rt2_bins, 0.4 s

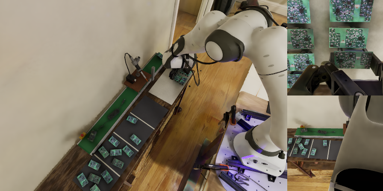R 519 -309 35, 5 0 -100, 4 100 1, 61. Camera 311 430 993, 27 -43 -86, -85 -53 0

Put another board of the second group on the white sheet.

0 128 128 128 128 128 128 194
